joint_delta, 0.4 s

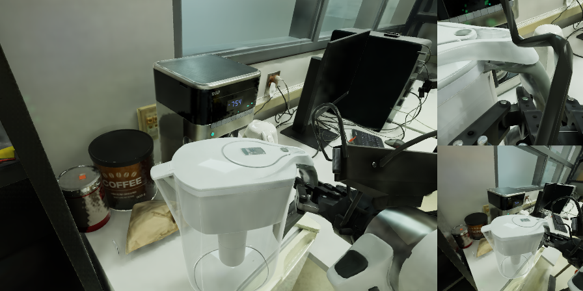R joints 23 2 21 -143 -82 110 -29, 479 161 374, 71 -61 -36, -68 -72 -11, 26. Camera 433 525 660, 46 -69 -56, -81 -59 7

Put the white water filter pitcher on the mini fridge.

R512586502564444482523474
